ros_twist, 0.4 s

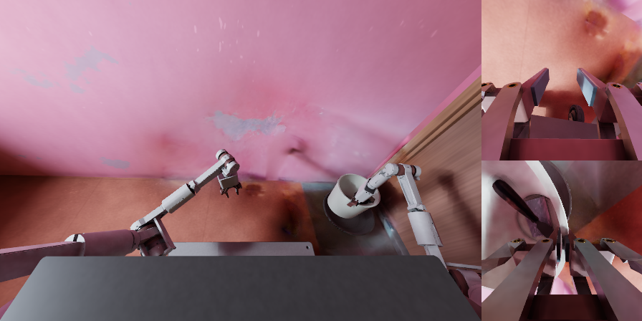R 494 -581 289, 3 -3 -100, -75 66 -4, 5. L 529 45 334, 3 -8 -100, 31 -95 8, 45. Base. Camera 113 -2 1106, 64 0 -77, 0 -100 -1

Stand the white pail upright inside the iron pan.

right_twist: {linear: {x: -0.024, y: -0.145, z: 0.053}, angular: {x: -0.06, y: -0.04, z: -0.35}}
right_gripper: {position: 0.000}
left_twist: {linear: {x: 0.000, y: 0.000, z: 0.000}, angular: {x: 0.00, y: 0.00, z: 0.00}}
left_gripper: {position: 0.046}
cmd_vel: {linear: {x: 0.000, y: 0.000}, angular: {z: -0.010}}
